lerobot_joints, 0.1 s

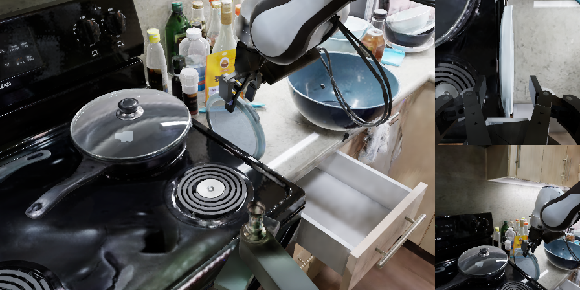R joints -1 19 7 -119 -5 152 6, 643 71 180, 23 2 -97, 9 -100 0, 58. Camera 82 571 667, 61 -48 -63, -62 -79 0
{"j1.pos": -0.8, "j2.pos": 18.7, "j3.pos": 7.2, "j4.pos": -119.1, "j5.pos": -5.0, "j6.pos": 152.1, "j7.pos": 5.9, "grip.pos": 66}

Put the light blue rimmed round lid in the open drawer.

{"j1.pos": -0.4, "j2.pos": 19.8, "j3.pos": 6.8, "j4.pos": -118.8, "j5.pos": -5.6, "j6.pos": 154.1, "j7.pos": 6.4, "grip.pos": 21}
